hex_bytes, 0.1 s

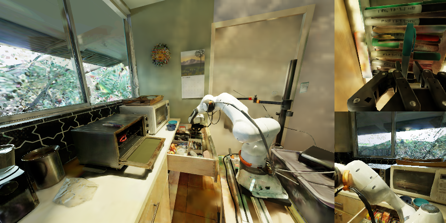R 355 604 1304, 6 97 24, -97 0 25, 29. Camera 480, -1 23 97, 100 5 0

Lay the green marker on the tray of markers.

800800800800800800ABF
